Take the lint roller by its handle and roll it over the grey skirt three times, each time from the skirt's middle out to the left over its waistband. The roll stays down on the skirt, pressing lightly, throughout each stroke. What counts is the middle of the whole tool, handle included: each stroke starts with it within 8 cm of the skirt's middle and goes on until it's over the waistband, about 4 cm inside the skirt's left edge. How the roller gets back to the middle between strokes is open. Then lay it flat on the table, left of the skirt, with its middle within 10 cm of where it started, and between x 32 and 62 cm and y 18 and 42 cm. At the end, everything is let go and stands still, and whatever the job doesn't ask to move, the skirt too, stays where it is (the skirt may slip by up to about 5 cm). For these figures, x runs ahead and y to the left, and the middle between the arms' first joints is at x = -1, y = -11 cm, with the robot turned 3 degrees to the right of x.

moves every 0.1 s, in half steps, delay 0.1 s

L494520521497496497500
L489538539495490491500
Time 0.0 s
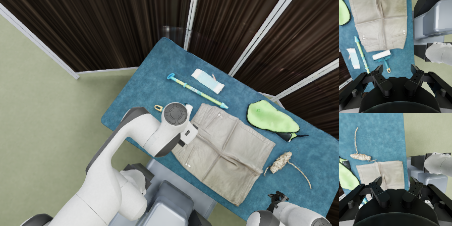C577 R600734203498600500435499424085e526647112 L506731282501600500436500423085e430646192

L481570570492484485500
L477596589488480481500
L477616598484478479500
L478626599483478478500
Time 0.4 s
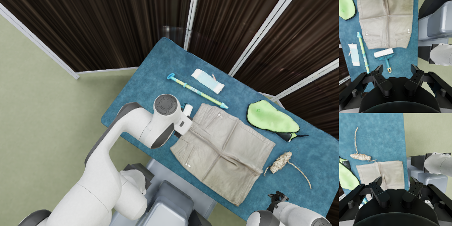C577 R600734203498600500435499424085e526647112 L502742294511599496445503416085e434643201

L482630601483478478500
L484630600483478478500
L488632598484478479500
L491632599486478481500
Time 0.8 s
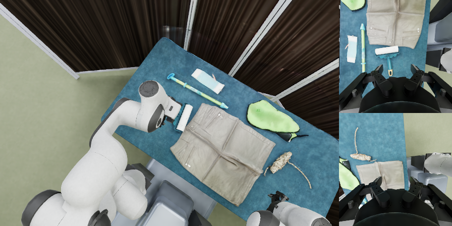C577 R600734203498600500435499424085e526647112 L498759307524596490457502410085e444640217

L500630591488482484500
L505630581489486488500
L511618565495492494500
L515606551
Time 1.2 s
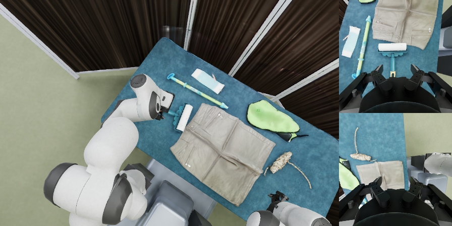C577 R600734203498600500435499424085e526647112 L498773315533594487464500407085e453641232

L516584534
L517562522
L512540516
L509524513
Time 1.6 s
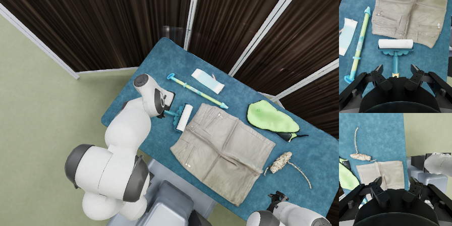C577 R600734203498600500435499424085e526647112 L499783318532594486465499406085e462643242

L508514512
L506512510
L505512509
L504512505
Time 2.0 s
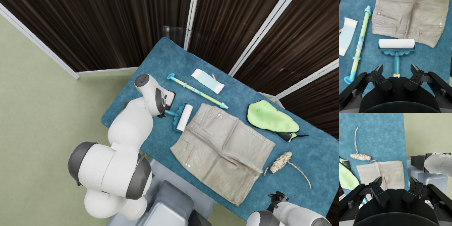C577 R600734203498600500435499424085e526647112 L500784319533594487465500406085e463644243

L503510503
L501506502
hold
hold
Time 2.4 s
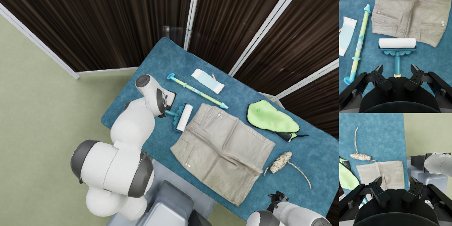C577 R600734203498600500435499424085e526647112 L500785319532594488464500407085e464644244

hold
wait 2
L505524496
L509546492
L509558492
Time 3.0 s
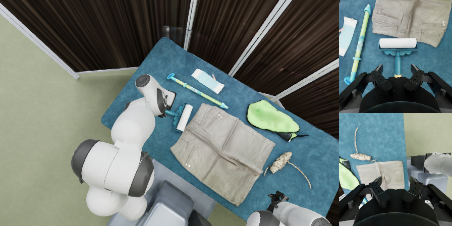C577 R600734203498600500435499424085e526647112 L501786319533594488465501406085e465645245

L509564489
L509558492
L510548496
L510538502
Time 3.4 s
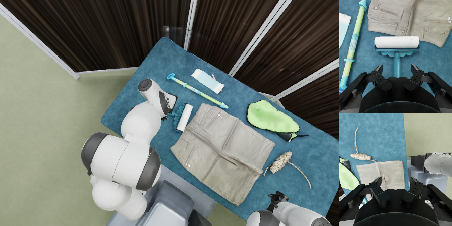C577 R600734203498600500435499424085e526647112 L502794317532594488465500407085e470648249

L508530503
L507524505
L505522503
L505520503
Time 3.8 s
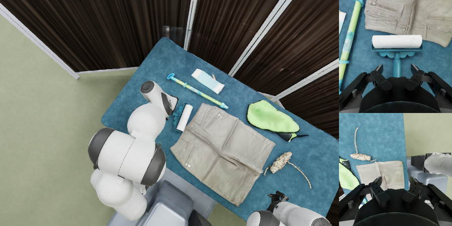C577 R600734203498600500435499424085e526647112 L504798317532594488464500407085e473650252

L507522502
L505518503
L503512503500500500460
L501506504500500500460
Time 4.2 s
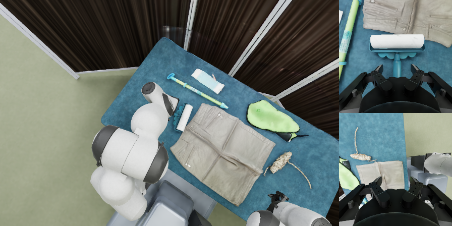C577 R600734203498600500435499424085e526647112 L505801316532594488464500407076e474651254

L500502506500500500462
L500500506500498500471
L498500504500498500481
L498500504500500500491
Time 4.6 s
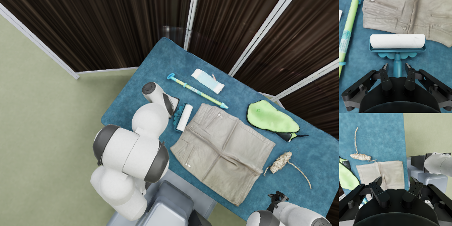C577 R600734203498600500435499424085e526647112 L504801317532594488464500407042e474651254

hold
hold
hold
hold
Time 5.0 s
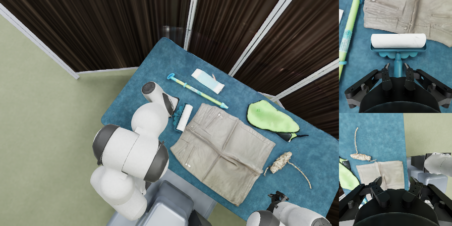C577 R600734203498600500435499424085e526647112 L505801317532594488465500406043e474651254

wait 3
L499500498500500500460
L499500498500500500460
L499500498500500500461
L499500498500500500471
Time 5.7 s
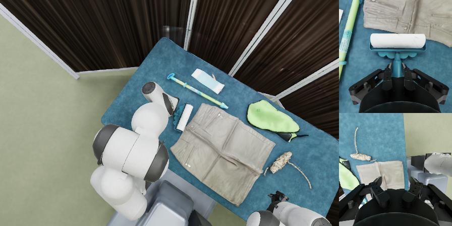C577 R600734203498600500435499424085e526647112 L505801317532594488465500406026e474651254

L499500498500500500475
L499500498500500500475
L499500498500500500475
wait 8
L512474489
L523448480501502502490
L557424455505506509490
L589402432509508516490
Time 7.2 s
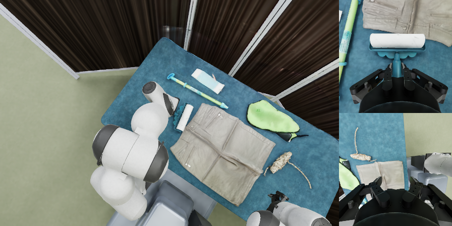C577 R600734203498600500435499424085e526647112 L506799316530595487462500408026e473650251

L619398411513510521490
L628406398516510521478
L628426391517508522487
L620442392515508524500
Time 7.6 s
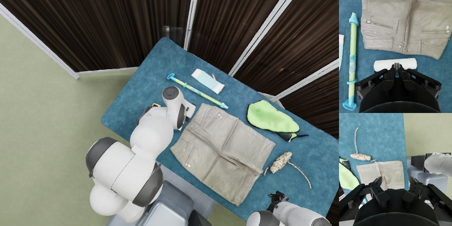C577 R600734203498600500435499424085e526647112 L527786303516598492453501412002e471645240

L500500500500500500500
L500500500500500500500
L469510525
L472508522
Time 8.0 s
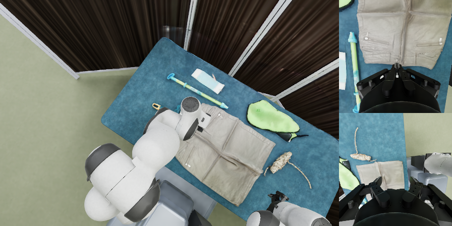C577 R600734203498600500435499424085e526647112 L530784300513599494451501413002e470644236

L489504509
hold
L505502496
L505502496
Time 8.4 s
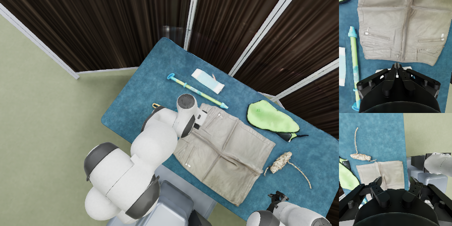C577 R600734203498600500435499424085e526647112 L529785301514599494452501412002e470644237

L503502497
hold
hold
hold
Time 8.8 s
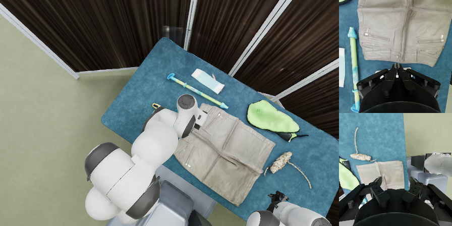C577 R600734203498600500435499424085e526647112 L530785300514599493452501412002e470644237

hold
hold
hold
hold
L479500513497498497540
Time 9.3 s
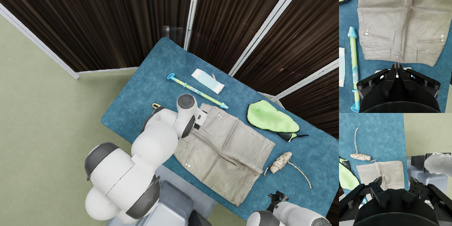C577 R600734203498600500435499424085e526647112 L529785301514599493452501412002e470644237

L459500526496496493540
L426502543492492488540
L401504557490490485540
L386506561488490484540
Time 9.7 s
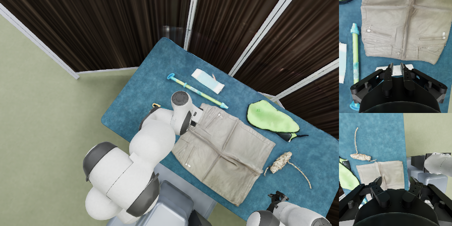C577 R600734203498600500435499424085e526647112 L522785306519598493455502411033e469644239

L383506558486490481540
L395506553486492481540
L410504549485494483534
L430504545488496486524
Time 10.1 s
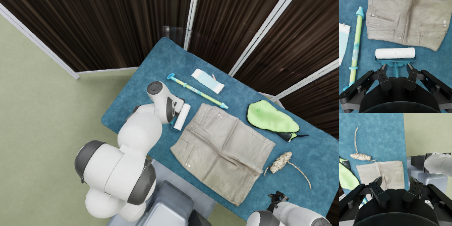C577 R600734203498600500435499424085e526647112 L502787316529595489461501408075e465644243

L446504539491498492515
L464504529493500495506
L477504520495502497500
L492502509495502497500
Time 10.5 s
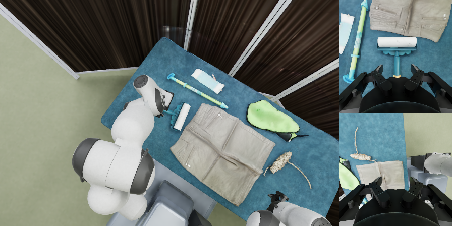C577 R600734203498600500435499424085e526647112 L495787321531595489462501408085e465645246

L500500503495502497500
L503498500493502495500
L503496497493502495500
L503496497495502497500
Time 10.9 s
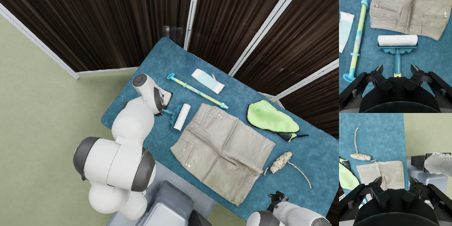C577 R600734203498600500435499424085e526647112 L495788321531594488461501408085e465646247

hold
hold
hold
hold
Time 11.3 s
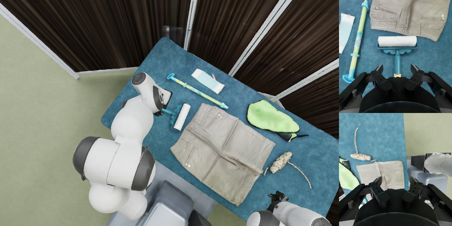C577 R600734203498600500435499424085e526647112 L495787321532594486461500408085e465646247

hold
hold
hold
hold
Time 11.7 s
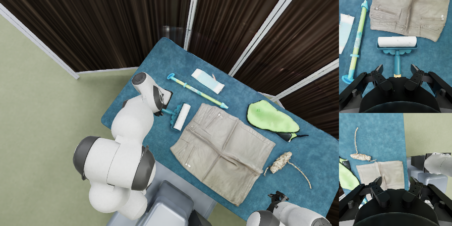C577 R600734203498600500435499424085e526647112 L496788321532594485461499408085e466646248

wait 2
L507522496
L513540494
L517548493
L517552495503498503500
L514548501504496502500
L511542506505496503500
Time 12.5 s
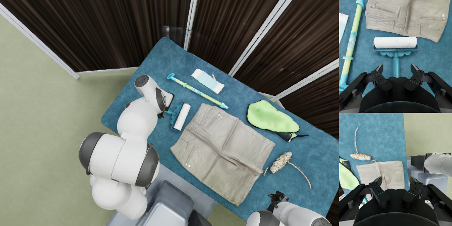C577 R600734203498600500435499424085e526647112 L498794318532593484460498408085e468648251

L509534508506496500500
L508528509506498500500
L506524510506498500500
L505522509507498502500
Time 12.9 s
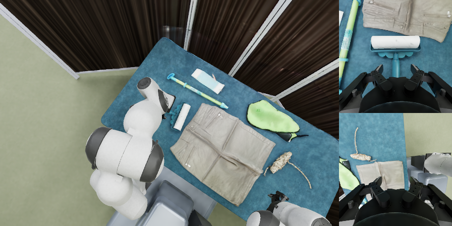C577 R600734203498600500435499424085e526647112 L500798318532593484461498408085e471650254

L505522509507498502500
L505522509506498500500
L502516509506496500460
L499512511504496502460
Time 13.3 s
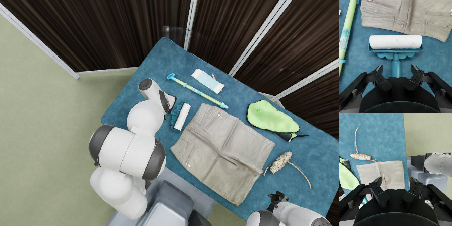C577 R600734203498600500435499424085e526647112 L501801318532593484461498408076e472651255

L498506510504496502462
L499504511506498500472
L498502510506498500481
L499502508506498500491
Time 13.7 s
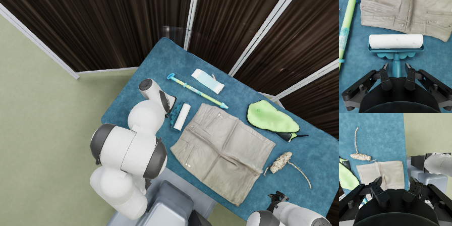C577 R600734203498600500435499424085e526647112 L501801318532594484461498408042e473652256

L498502507
L500502503
hold
hold
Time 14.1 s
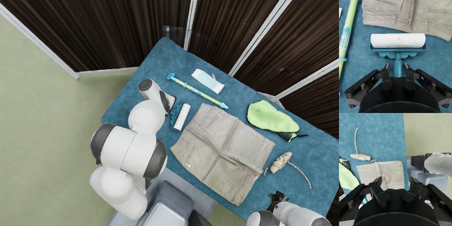C577 R600734203498600500435499424085e526647112 L501801319532594486462500408042e473652256

hold
hold
hold
L500500497500500500460
L500500497500500500460
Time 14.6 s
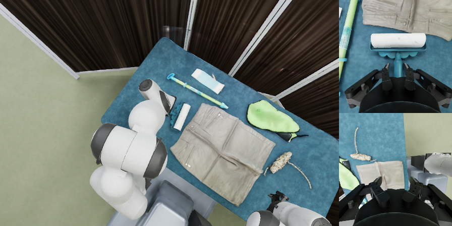C577 R600734203498600500435499424085e526647112 L501801319532594487461500408038e473652256

L500500497500500500462
L499500498500500500472
L499500498500500500475
L499500498500500500475
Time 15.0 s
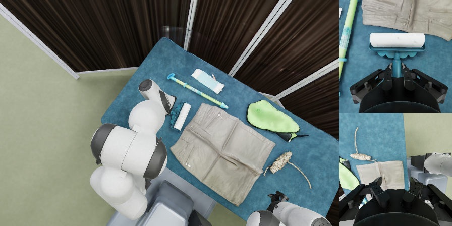C577 R600734203498600500435499424085e526647112 L501801319532594487461500408026e473651254

L499500498500500500475
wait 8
L512474489500500503490
L524446479
L560422453505504512490
L589400432510508518490
L615398412514510522490
L626406398514510522490
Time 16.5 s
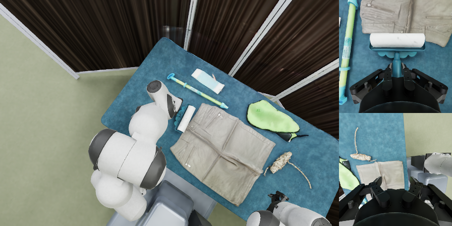C577 R600734203498600500435499424085e526647112 L511793313523597488456500410026e472648247

L626422392515508524490
L620436394515508524490
L617450400515506524490
L618458404517506525490
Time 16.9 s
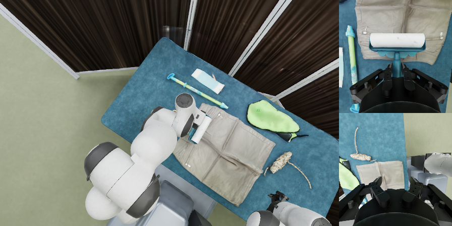C577 R600734203498600500435499424085e526647112 L535784295510599495448501415026e471644236

L619466408517506525490
L623470413515506526490
L624478417515506529490
L627488423516506531490
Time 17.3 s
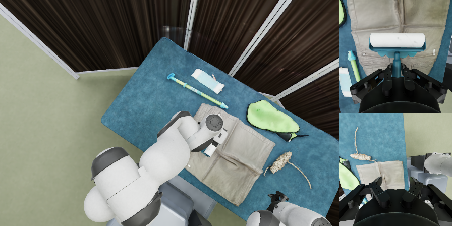C577 R600734203498600500435499424085e526647112 L552780280501600501442501418026e475644232

L620504434515502526490
L613518443513500521490
L589530462509496516490
L570536476508494512490
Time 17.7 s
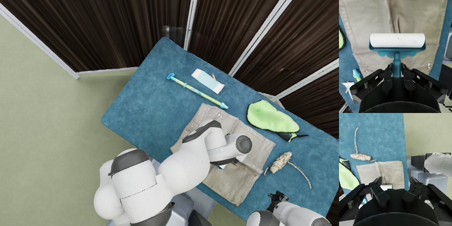C577 R600734203498600500435499424085e526647112 L571782264493600505438500421026e486648230

L546534497506492510490
L529528509508492509490
L516514518507492508490
L509500522508492506490
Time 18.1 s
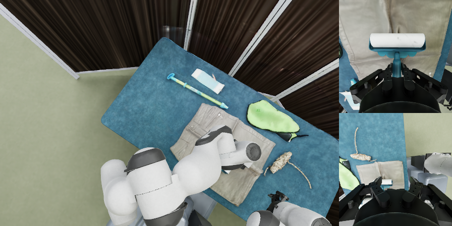C577 R600734203498600500435499424085e526647112 L575788262491599505439498421026e492651231

L504492523507494505490
L503488521507494505490
L500486521507494505490
L500488521507494505490
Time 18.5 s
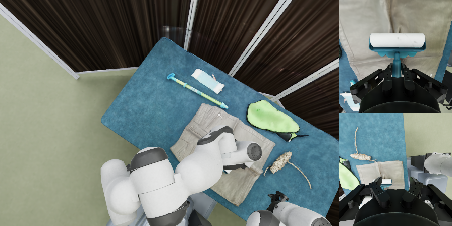C577 R600734203498600500435499424085e526647112 L576788262491599506439499421026e493652231

L497490518507494505490
L498492515504496505490
L498496510
L497500505
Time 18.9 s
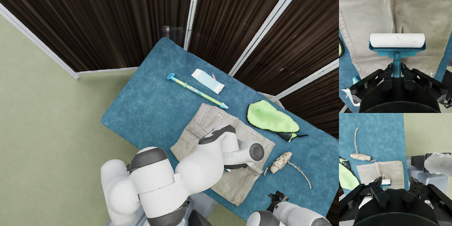C577 R600734203498600500435499424085e526647112 L576786264489599508441500419026e493652232

hold
hold
hold
hold
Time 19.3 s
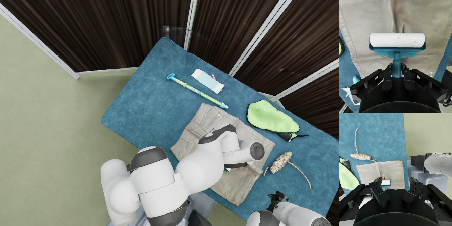C577 R600734203498600500435499424085e526647112 L575787265488599508441499419026e493652232

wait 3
L503512497
L502524496
L502534496
L505540496
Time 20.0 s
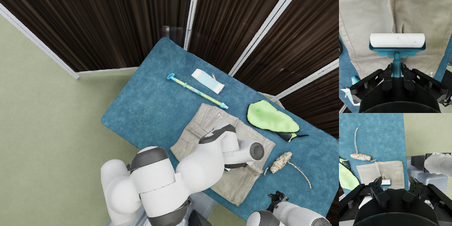C577 R600734203498600500435499424085e526647112 L574788265487599508441498419026e494653232

L497532505
L489522515
L459516536500500494490
L431514558500500494490
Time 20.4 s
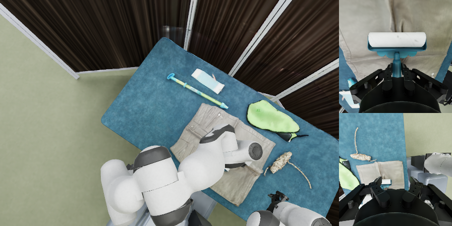C577 R600734203498600500435499424085e526647112 L573792266487599508441498419026e495653234

L400512577500500494490
L378506586500502494490
L368498586500504494490
L367494582499504493490
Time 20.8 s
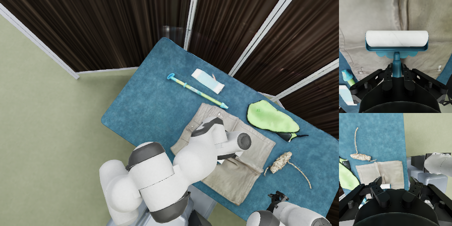C577 R600734203498600500435499424085e526647112 L560794278486599508443498418026e491652236

L372492573499506493490
L378492567499506493490
L397494553499506493490
L414494541500506494490
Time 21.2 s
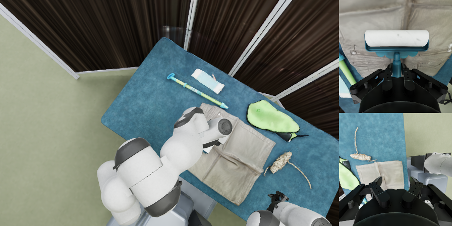C577 R600734203498600500435499424085e526647112 L542795292486599507444498417026e485650239

L443494520500508494490
L467494505500508494490
L483482493500508494490
L491470489500506494490
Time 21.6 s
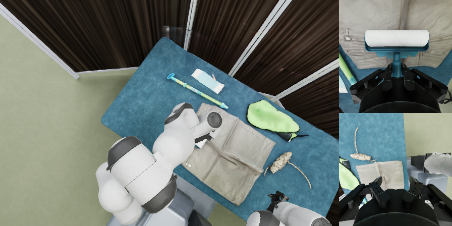C577 R600734203498600500435499424085e526647112 L536794296486599507443498418026e482648240

L519458470500506494490
L544450450500506494490
L577454421499506496490
L603462402
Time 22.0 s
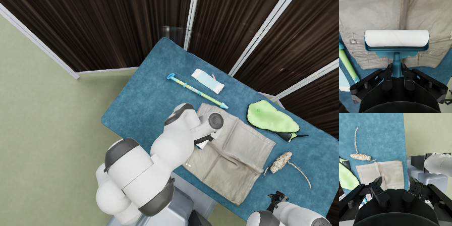C577 R600734203498600500435499424085e526647112 L543790291488599508441500419026e481647237

L617476394
L625490393
L624508399
L627524405
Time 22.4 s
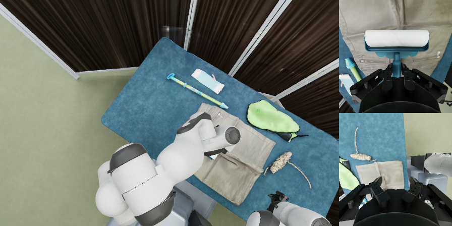C577 R600734203498600500435499424085e526647112 L560787275490599510439501421026e486649234

L612538418
L601546430496496501490
L567548455496496501490
L541548474496496501490
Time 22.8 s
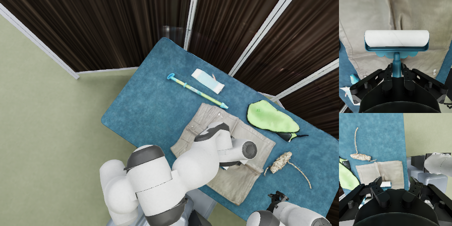C577 R600734203498600500435499424085e526647112 L573791265490599509439501421026e493652233

L507534499496494501490
L488520513
L458508534
L431504552
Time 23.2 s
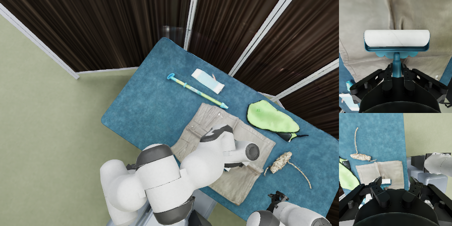C577 R600734203498600500435499424085e526647112 L572796267487599509441500419026e496655235

L403502569
L383500579
L371496581498504494490
L367494579499504493490
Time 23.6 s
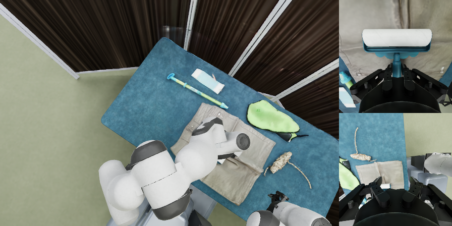C577 R600734203498600500435499424085e526647112 L560797278486599508443498418026e493653238

L371494574499506493490
L375492567500506494490
L395492553500506494490
L414492541500506494490
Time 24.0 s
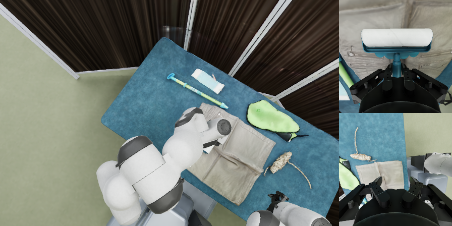C577 R600734203498600500435499424085e526647112 L540798293486599507443498418026e486651241

L443494520499506493490
L467494505499508493490
L485482495500508494490
L491470489500506494490
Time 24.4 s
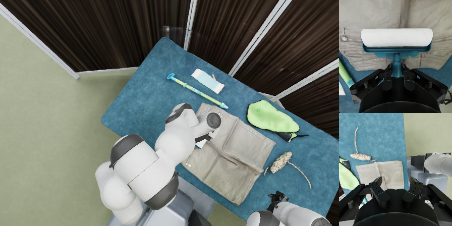C577 R600734203498600500435499424085e526647112 L536797296487599507443498418026e483650242

L494470490500506494490
L492474488500506494490
L491480487499506496490
L488486486500506497490
